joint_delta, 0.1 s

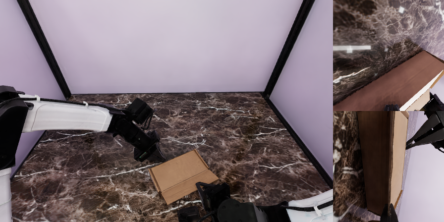R joints 87 90 22 34 47 -62, 162 -94 68, 80 47 -39, 35 17 92, 1. L joints -43 116 78 -28 33 -68, 267 22 56, -13 -64 -76, 34 -74 57, 0. Camera -87 1 580, 76 0 -65, 0 -100 -1

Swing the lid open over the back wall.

R500500500500500500499 L497488501500515500500
